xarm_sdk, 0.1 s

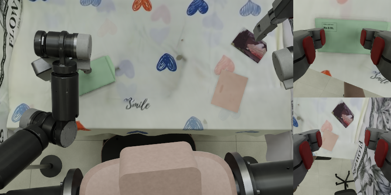R 417 -414 269, -1 -2 -100, 1 -100 2, 106. L 413 245 58, 10 4 -99, 30 -95 -1, 90. Camera 81 16 1173, 19 -2 -98, -11 -99 0
right.set_servo_cartesian([417.2, -414.4, 269.4, 179.0, 0.4, 0.8])
right.set_gripper_position(850)
left.set_servo_cartesian([412.6, 244.5, 57.6, -179.4, -5.9, 17.4])
left.set_gripper_position(719)

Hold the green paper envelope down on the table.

right.set_servo_cartesian([416.9, -414.4, 269.3, 179.0, 0.4, 0.7])
left.set_servo_cartesian([413.3, 244.6, 54.8, -179.2, -5.8, 18.1])
left.set_gripper_position(716)
